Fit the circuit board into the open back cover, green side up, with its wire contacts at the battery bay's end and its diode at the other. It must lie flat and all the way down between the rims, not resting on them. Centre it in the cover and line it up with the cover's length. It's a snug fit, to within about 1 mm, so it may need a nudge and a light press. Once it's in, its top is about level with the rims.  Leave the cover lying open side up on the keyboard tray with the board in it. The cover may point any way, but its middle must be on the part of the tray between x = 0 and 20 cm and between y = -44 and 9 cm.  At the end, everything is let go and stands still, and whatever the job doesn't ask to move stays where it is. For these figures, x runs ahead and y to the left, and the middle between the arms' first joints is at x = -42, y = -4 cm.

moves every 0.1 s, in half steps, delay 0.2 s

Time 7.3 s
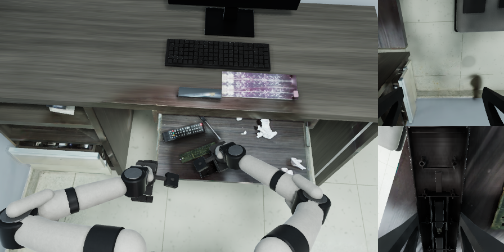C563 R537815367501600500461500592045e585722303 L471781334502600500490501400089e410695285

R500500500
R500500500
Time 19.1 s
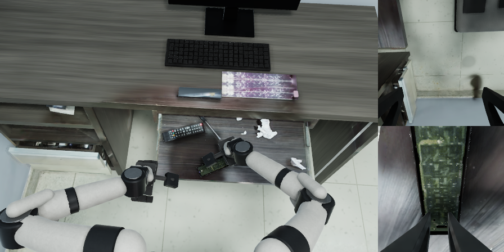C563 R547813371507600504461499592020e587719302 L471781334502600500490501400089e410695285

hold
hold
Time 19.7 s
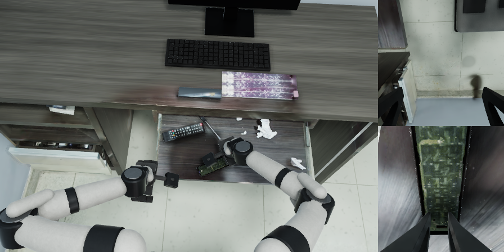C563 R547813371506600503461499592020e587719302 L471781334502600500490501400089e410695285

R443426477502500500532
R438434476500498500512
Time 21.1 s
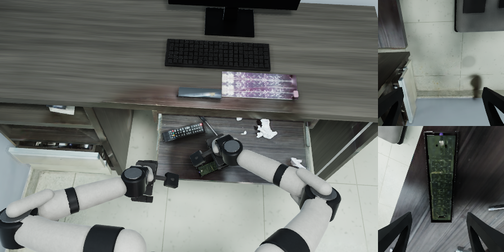C563 R535797366506600503461499592063e588711303 L471781334502600500490501400089e410695285

hold
hold
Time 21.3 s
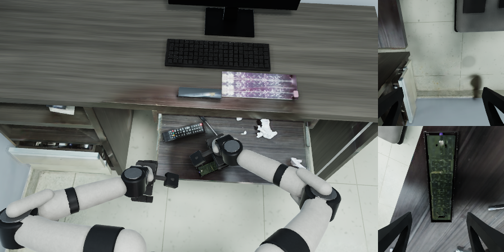C563 R535797366506600504461499592063e588711303 L471781334502600500490501400089e410695285

hold
hold
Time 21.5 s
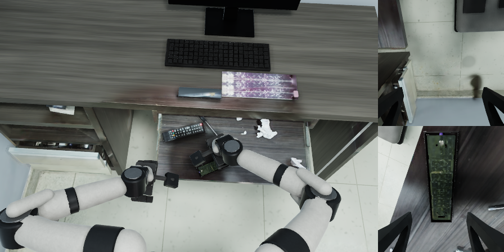C563 R535797366506600504461499592063e588711303 L471781334502600500490501400089e410695285

hold
hold
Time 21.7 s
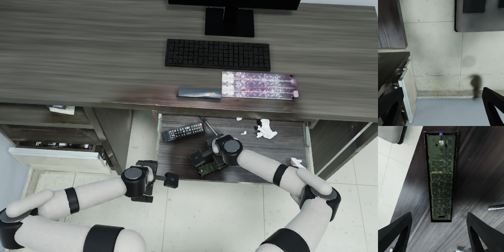C563 R535797366506600504461499592063e588711303 L471781334502600500490501400089e410695285

hold
hold
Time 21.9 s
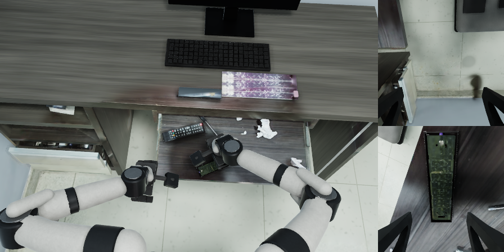C563 R535797366506600504461499592063e588711303 L471781334502600500490501400089e410695285

done
